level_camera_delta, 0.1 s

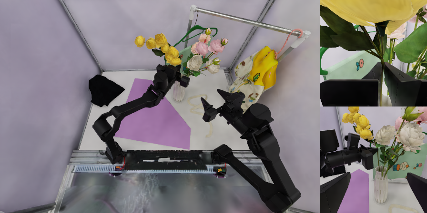R 206 464 313, -48 11 87, 87 1 49, 86. L 88 501 528, 54 -7 84, 84 2 -54, 3. Camera 855, -3 87 49, 100 3 0

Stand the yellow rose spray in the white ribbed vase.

R499502502498500499500 L501515503499500500497
